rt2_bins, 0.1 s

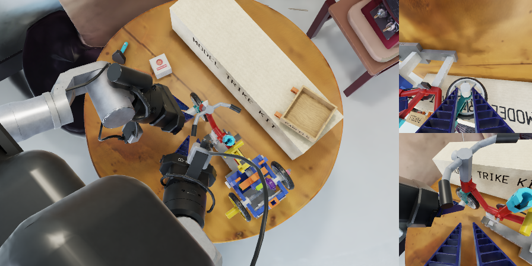R 269 101 160, 63 55 -54, 51 -83 -25, 21. L 308 163 117, 37 -33 -87, 22 94 -26, 25. Camera 166 -33 1312, 11 12 -99, 74 -67 0

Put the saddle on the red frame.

0 128 128 128 128 128 128 202 128 128 128 128 128 128 194
